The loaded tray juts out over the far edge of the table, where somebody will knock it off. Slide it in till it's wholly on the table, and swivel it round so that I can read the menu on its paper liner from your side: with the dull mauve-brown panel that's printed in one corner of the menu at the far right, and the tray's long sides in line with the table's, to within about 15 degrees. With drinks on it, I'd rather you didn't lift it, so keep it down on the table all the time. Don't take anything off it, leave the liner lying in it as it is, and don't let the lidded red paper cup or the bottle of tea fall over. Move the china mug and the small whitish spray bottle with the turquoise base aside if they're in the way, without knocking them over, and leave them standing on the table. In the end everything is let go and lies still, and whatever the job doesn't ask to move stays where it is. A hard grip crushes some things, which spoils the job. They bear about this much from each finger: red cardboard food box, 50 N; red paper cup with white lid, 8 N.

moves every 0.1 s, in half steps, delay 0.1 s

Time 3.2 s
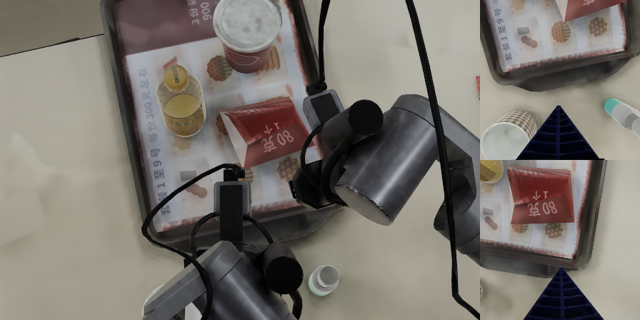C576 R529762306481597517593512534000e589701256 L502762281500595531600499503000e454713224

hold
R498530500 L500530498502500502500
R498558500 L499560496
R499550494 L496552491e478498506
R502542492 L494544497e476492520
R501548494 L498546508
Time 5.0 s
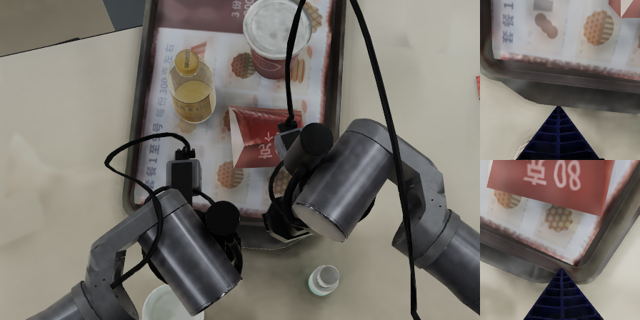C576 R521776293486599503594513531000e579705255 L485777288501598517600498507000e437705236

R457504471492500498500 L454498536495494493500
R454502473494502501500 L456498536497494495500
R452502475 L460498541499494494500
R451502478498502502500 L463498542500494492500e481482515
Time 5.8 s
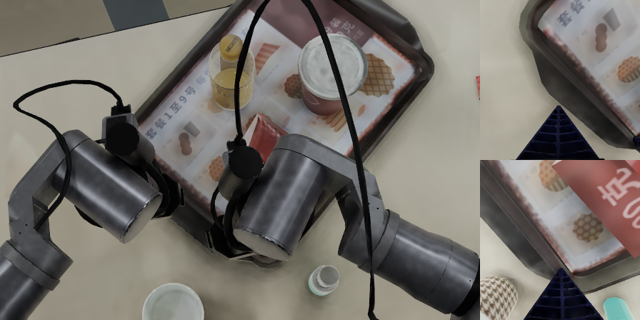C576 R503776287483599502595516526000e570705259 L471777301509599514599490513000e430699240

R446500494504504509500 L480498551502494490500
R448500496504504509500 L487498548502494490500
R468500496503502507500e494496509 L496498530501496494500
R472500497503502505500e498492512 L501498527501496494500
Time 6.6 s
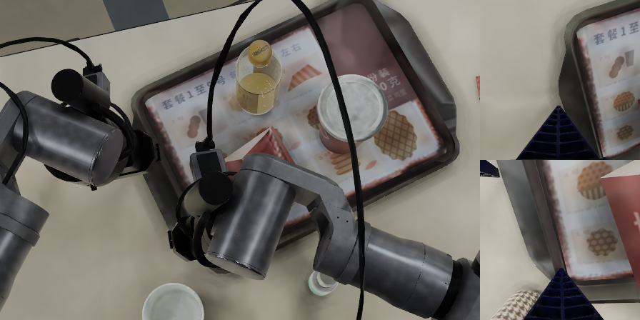C576 R490776289475596510595522522000e565705260 L465776315516597516597481517000e432694247

R482500501e500492512 L507498516501498496500
R484500499e501490515 L509498516
R487498502501500504500 L510500514501498494500
R487500502 L510498514
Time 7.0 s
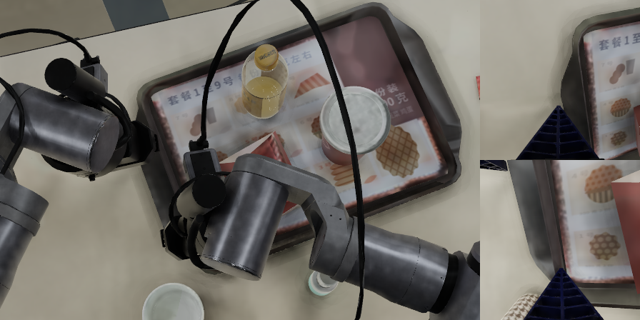C576 R487776289474596511595524521000e564704261 L465776318517597516596480518000e434693249

R487500502 L510498514
R490500500 L508498510
R490498498 L509498504
R493498497 L508500502
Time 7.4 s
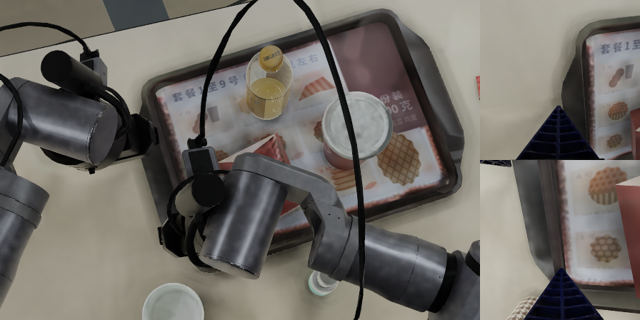C576 R486776290473596511595524521000e564704262 L465776320518597517596479519000e435692250

R493498497e505496505 L508500502
R494498497 L508500502
R496498497 L508498500
R496498497 L506498499
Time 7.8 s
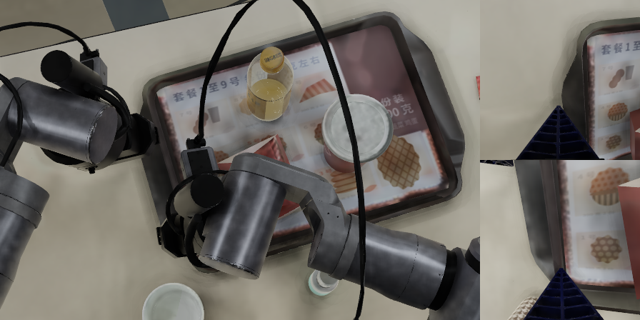C576 R486776290473596511595525521000e564704262 L466776320518597517596479519000e435692250

L506500499
hold
hold
hold
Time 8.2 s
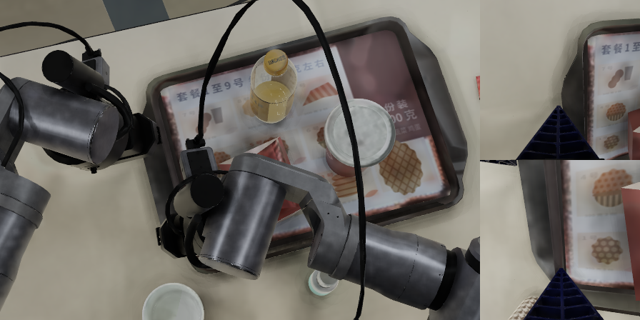C576 R486776290473596511595525521000e564704262 L466776320519597517596478519000e435692250

R504490501 L492490498
R510480502 L484480497
R511452506 L482450499
R513428509 L484428497
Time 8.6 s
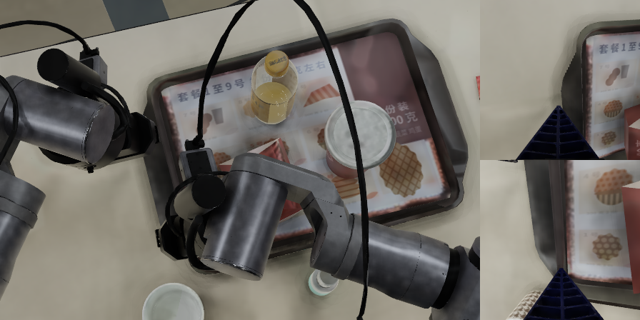C576 R486772289472596510595525521000e566703263 L465772319519597516596478519000e431692249

R531418496511502496540 L473418481507500507540
R557422480518504491540 L455422459511498514540
R563428469518502489540 L449432445513498519540
R559432470516502491540e536476523 L457432449513500517540
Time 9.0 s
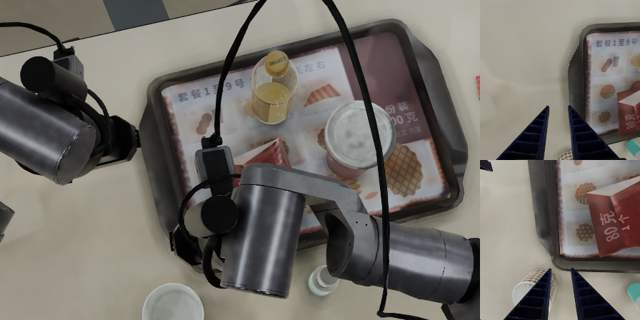C576 R495755285477595519596519521042e571700266 L459756312512597522597484520042e421691243

R549444477514502492540e530468532 L465442459510500514540
R542452484514500492540 L468452467508500512540
R529470489509500494530 L477470479506500509530
R519482497505500497516e509472526 L482482488505500507517e472476495
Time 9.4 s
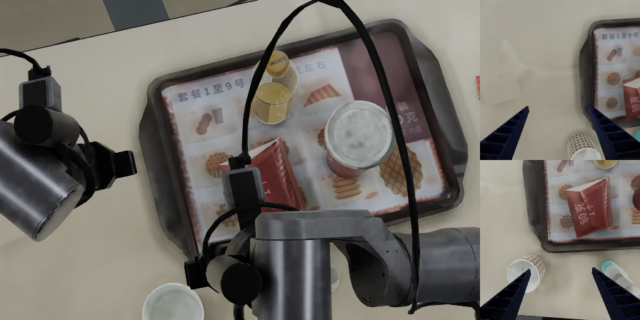C576 R503746280482595526597513521098e575696269 L454746305505596527598490519097e414690238

R512492502502500498506e509474526 L489492496501500504506e479478502
R506496509 L489496502
R503500505 L494500501
R505500507 L494500501
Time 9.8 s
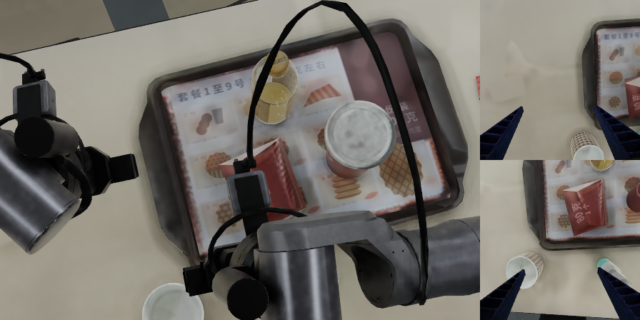C576 R504745280482595527597513521103e576694272 L453745304503596527598491519102e411688238

R505500505 L494500501
R503500505 L494500501
R503500505 L496500501
R502500502
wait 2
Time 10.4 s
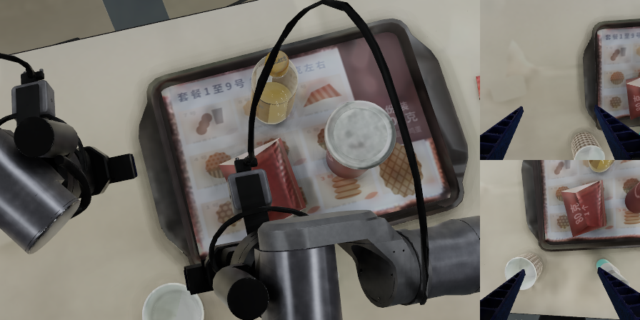C576 R504745281482595527597512521103e576694272 L452745304503596527598492519102e411688238

hold
hold
hold
hold
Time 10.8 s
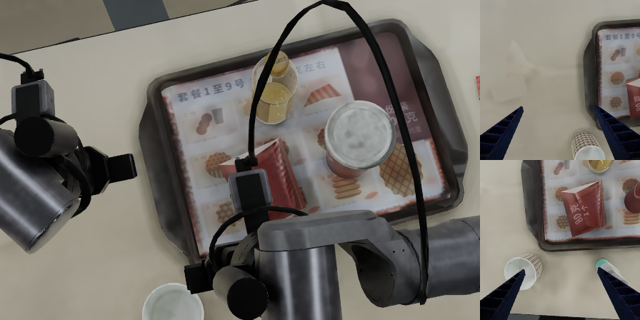C576 R504745281482595527597512521103e576694272 L452745304503596527598492519102e411688238

hold
hold
hold
hold
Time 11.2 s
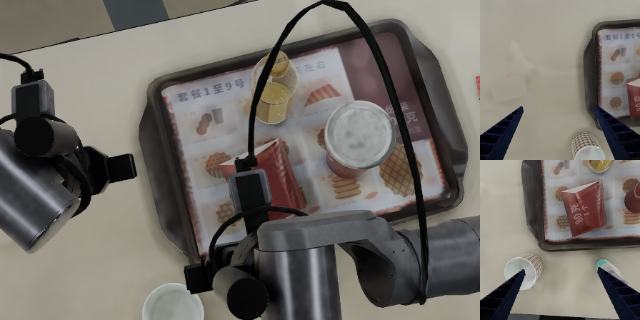C576 R504745281482595527597512521103e576694272 L452745304503596527598492519102e411688238

hold
hold
hold
hold
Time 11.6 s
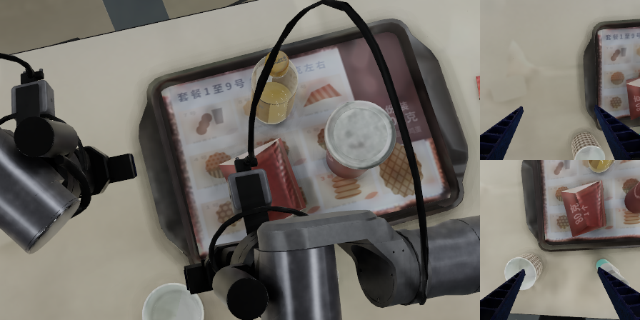C576 R504745281482595527597512521103e576694272 L452745304503596527598492519102e411688238

done
